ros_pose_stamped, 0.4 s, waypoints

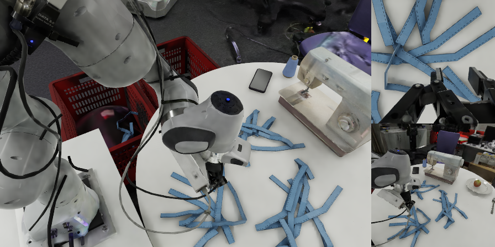R 381 -143 128, -5 3 -100, 1 100 3, 42. Camera 144 -432 843, 31 55 -77, 87 -49 0
pose: {position: {x: 0.3808, y: -0.1433, z: 0.1279}, orientation: {x: -0.004, y: -1.000, z: -0.015, w: 0.024}}
gripper: {position: 0.0415}

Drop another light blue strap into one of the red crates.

pose: {position: {x: 0.4199, y: -0.2773, z: 0.0778}, orientation: {x: -0.044, y: -0.999, z: 0.000, w: 0.001}}
gripper: {position: 0.0424}
